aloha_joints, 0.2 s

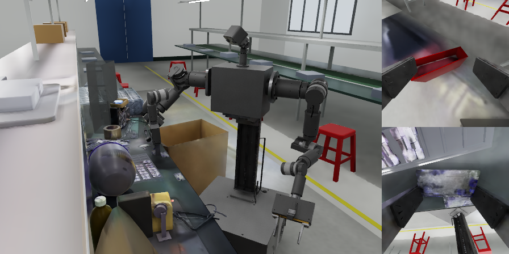R joints 138 -68 48 105 59 -121 -72, 390 -348 44, -5 6 -100, -77 -64 1, 72. L joints -78 -90 106 -102 21 44 -22, 569 400 -100, 75 1 -66, 0 -100 -1, 86. Torso joints 502. Base. Head -43 49. Camera 1618 538 730, -82 -45 -34, -48 88 0
[-1.360, -1.574, 1.844, -1.774, 0.359, 0.765, -0.391, 1.00, 2.411, -1.187, 0.840, 1.837, 1.034, -2.120, -1.251, 0.83, 0.502, 0.000, 0.000, 0.000, -0.749, 0.849]

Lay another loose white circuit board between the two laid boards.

[-1.360, -1.574, 1.844, -1.774, 0.359, 0.765, -0.391, 1.00, 2.449, -1.309, 0.766, 1.801, 1.029, -2.113, -1.230, 0.70, 0.502, 0.000, 0.000, 0.000, -0.748, 0.848]
